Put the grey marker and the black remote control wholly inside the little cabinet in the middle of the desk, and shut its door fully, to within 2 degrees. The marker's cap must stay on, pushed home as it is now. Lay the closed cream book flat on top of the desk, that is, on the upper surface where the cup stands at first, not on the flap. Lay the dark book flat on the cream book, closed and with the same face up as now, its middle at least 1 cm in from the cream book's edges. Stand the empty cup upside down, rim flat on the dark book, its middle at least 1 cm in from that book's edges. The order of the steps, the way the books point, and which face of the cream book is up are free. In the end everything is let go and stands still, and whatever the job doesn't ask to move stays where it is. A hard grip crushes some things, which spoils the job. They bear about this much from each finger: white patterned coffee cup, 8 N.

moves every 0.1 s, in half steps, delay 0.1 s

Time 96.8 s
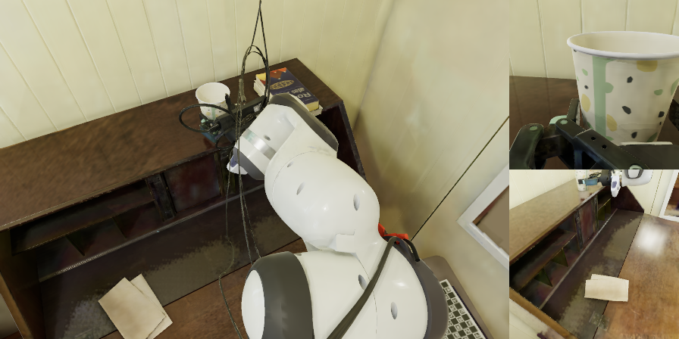C551 R472649428439508579579500561077e525589277

R500500496
R500444496
R500390496
R500364496
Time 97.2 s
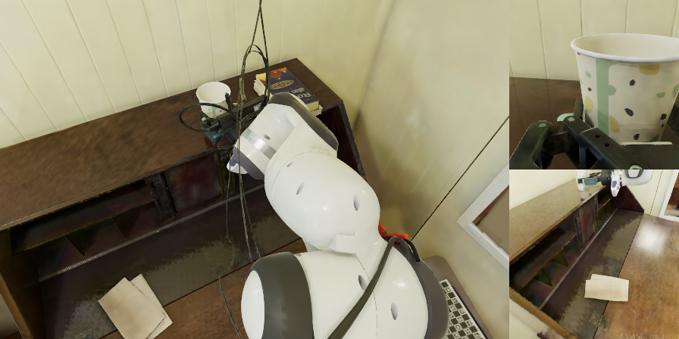C551 R471645428438508578579500562078e525588275

R501360497
R509386499513502483500
R517416506525504467500
R537446516542504445500
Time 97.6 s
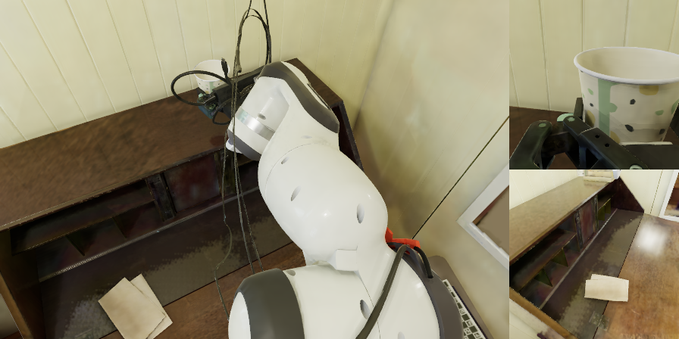C551 R472624427439507579579493561078e523582270

R551464524556506426500
R564476530568506410500
R571482535575506398500
R577486536581506388500
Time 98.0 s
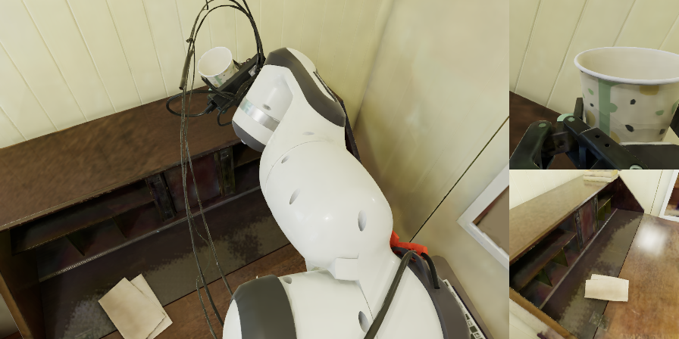C551 R481620430444507583567446550078e522581268

R580488539583508385500
R583492540586506381500
R582496542585506379500
R584502546584504377500
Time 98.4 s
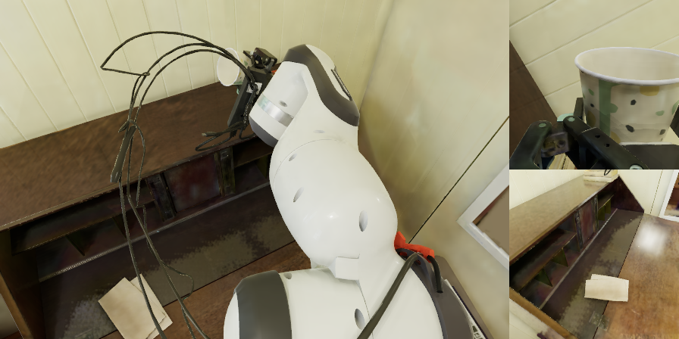C551 R495618433450506587520404518078e523581269

R584508548583504376500
R582514549582504374500
R579518551582504374500
R574524552578506376500
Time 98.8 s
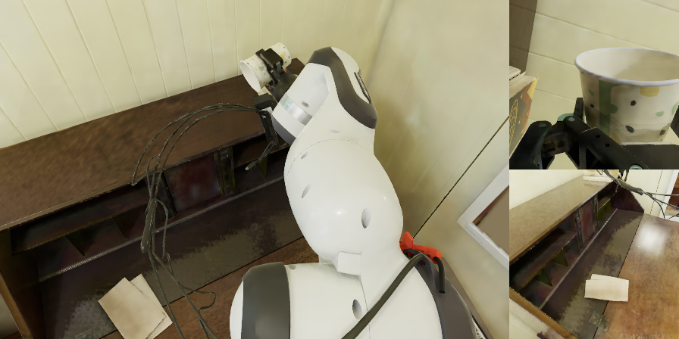C551 R509619437454503589458411481078e524584271

R570526549577506379500
R562530547574508385500
R556532544570508390500
R545536541560508405500
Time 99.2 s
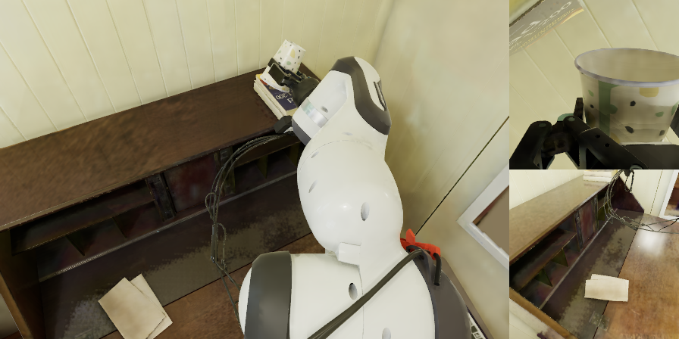C551 R521623441457498590418459460078e526587275

R536538537552508419500
R518542531538506446500
R506544526525504467500
R499538522517502481500
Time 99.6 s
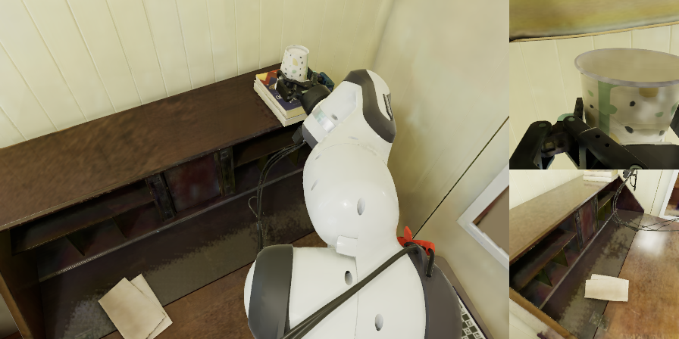C551 R526629443458496591409493458078e526591278

R495530519514500487500
R497516518511500491500
R498508517510500494500
R498504517510502494500
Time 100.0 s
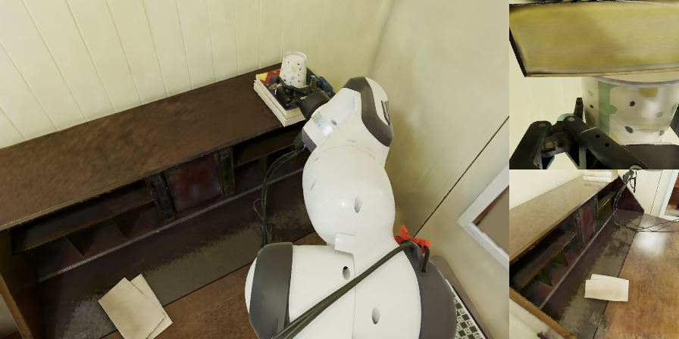C551 R525632444458496591409496458078e527592279

R497504515510502494500
R497504515510502494500
R497506515510502494500
R499506514509500495500
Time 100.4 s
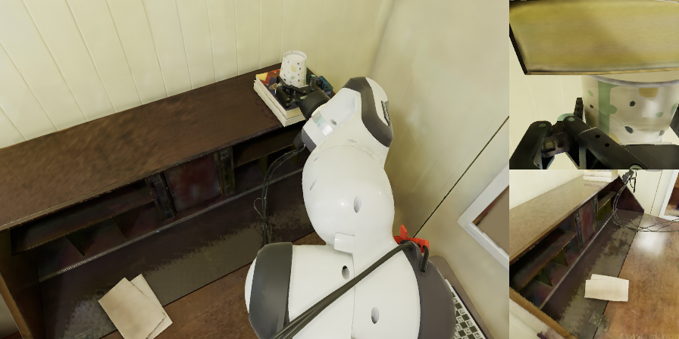C551 R525631444458494591409498458078e527593280

R500506512505500497500
R502504508
R502498503
R500496500
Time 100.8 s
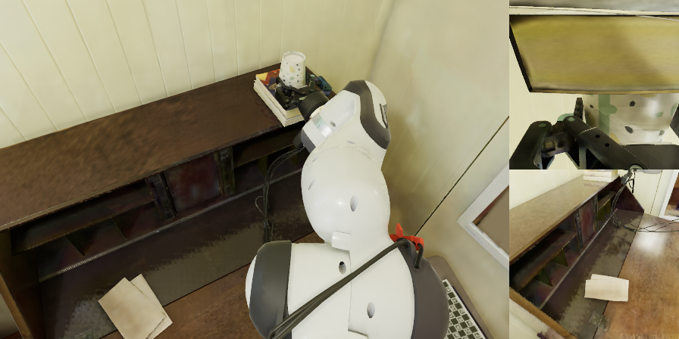C551 R525633446458493591409500458078e527595281

R499496498
hold
hold
hold
